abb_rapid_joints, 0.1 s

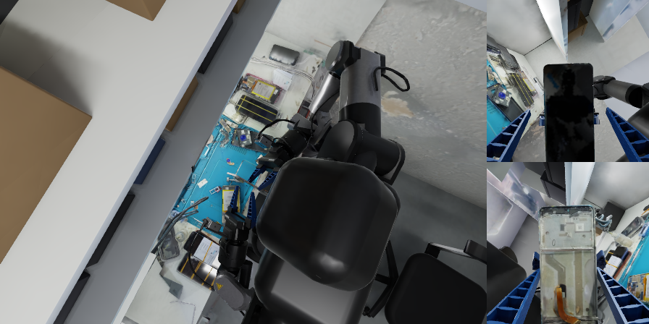R joints -33 -79 99 -120 142 60 139, 167 -60 195, 30 94 17, 50 0 -87, 76. L joints 27 21 -17 -126 -65 -58 -50, 186 -21 206, 30 -94 17, -50 0 86, 101. Camera 180 -3 940, 7 -14 -99, -89 -45 0
T_ROB_R: MoveAbsJ [-32.6,-79.2,99.5,-119.8,142.3,59.8,138.6], vmax, fine, tool0;
T_ROB_R: g_MoveTo 75.9;
T_ROB_L: MoveAbsJ [26.9,21.4,-16.6,-125.9,-64.7,-58.4,-49.6], vmax, fine, tool0;
T_ROB_L: g_MoveTo 101.0;

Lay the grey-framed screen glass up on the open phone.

T_ROB_R: g_MoveTo 64.8;
T_ROB_L: MoveAbsJ [26.7,21.0,-17.2,-125.9,-65.3,-58.1,-49.6], vmax, fine, tool0;
